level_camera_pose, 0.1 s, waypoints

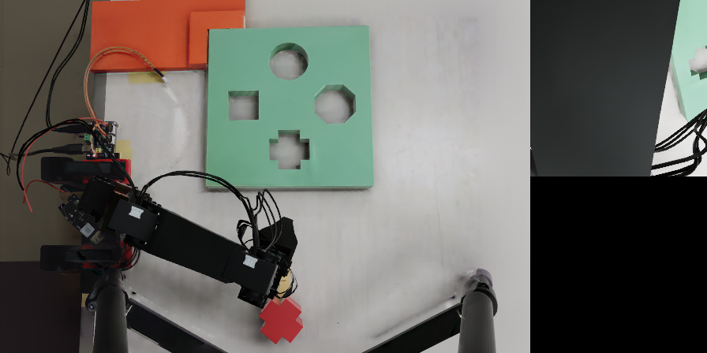R -21 470 -10, 1 100 1, 36 -1 93, 49. Camera 542, -6 99 15, 100 6 0
R495617247501600501536499593049

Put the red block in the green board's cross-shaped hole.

R494618242502600500546499589051
